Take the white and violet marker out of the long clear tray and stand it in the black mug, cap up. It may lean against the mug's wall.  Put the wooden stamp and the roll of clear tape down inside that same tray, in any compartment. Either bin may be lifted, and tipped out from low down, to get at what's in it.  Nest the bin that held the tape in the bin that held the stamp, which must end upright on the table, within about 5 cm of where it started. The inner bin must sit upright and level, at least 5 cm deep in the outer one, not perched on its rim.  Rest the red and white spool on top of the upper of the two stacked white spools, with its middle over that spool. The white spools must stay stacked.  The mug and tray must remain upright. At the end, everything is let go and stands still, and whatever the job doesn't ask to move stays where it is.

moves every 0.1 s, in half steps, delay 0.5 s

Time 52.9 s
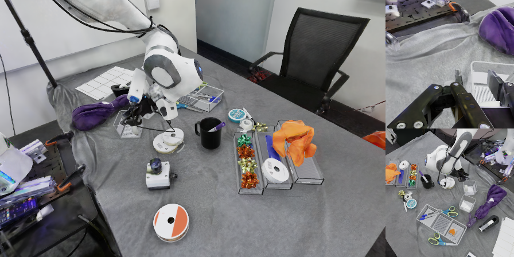C543 R426623405418556506500489599039e399501382

R510498508
R508500504
R508500502
R506502502
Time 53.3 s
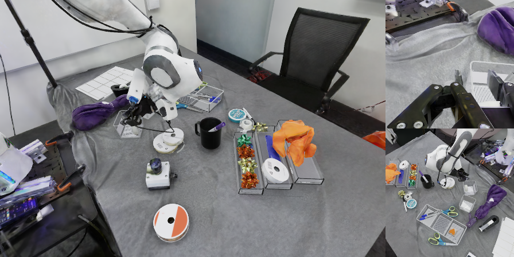C543 R426623406418557508501488599039e399501381

R504502500
hold
hold
hold
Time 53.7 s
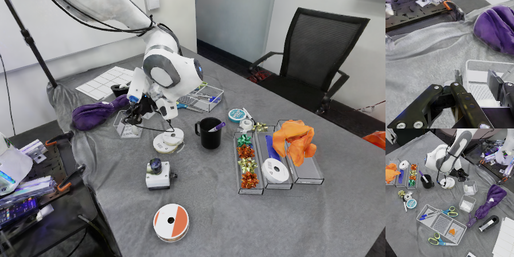C543 R427622407418557509502487599039e398501381

hold
R494518502
R488530504
R482542506
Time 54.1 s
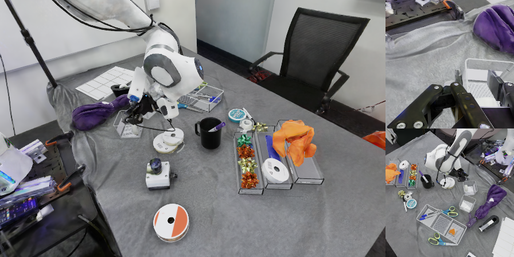C543 R427622407419557509502487599039e399501381

R480550505
R478550505
R478546503
R478540501
R480536499
R484524500
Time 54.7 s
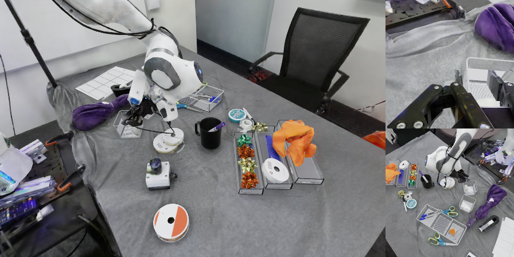C543 R426626408418556509502487599039e400503383

R488514502
R490506502
R492502504
R492502504
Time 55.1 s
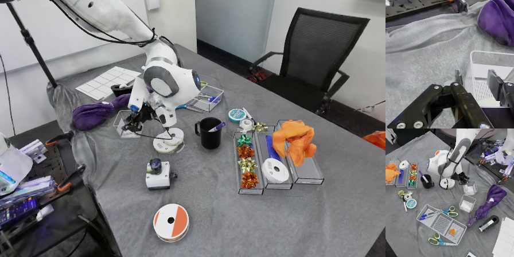C543 R424633408418556508502488599039e401506384

R492502504
R490500502
R492498500
R494494500500502500462
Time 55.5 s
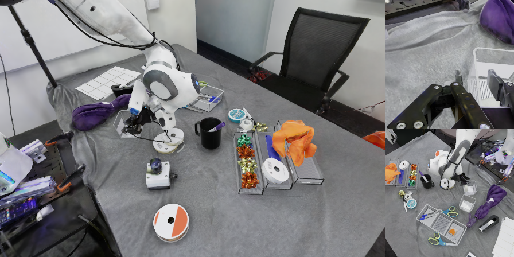C543 R423634407418556508502488599039e402507384

R498492500500502500462
R500492500500502498465
R502494500500502498475
R500496500500500500484
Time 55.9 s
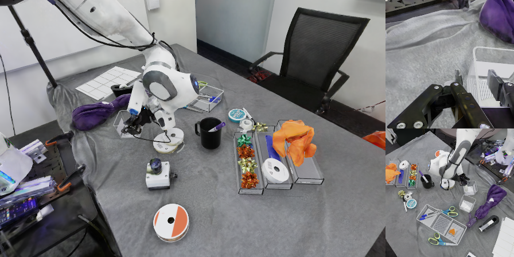C543 R422635408418557508502488599039e402506384

R500498500500500500493
hold
hold
hold
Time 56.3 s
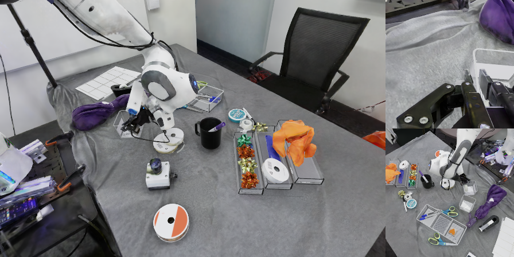C543 R422635408418557509502487599008e401506384

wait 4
R498472498
R496444496
R494416494
R488396492
R486390488
R484390484
R484422482494498502498
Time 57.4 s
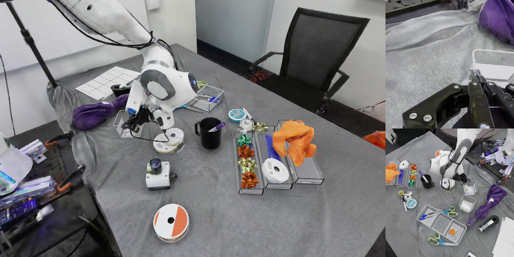C543 R422633408419557509502487599003e400503383

R486454482494498502498
R486480482494498504498
R488494482492498504498
R490498484492498504498
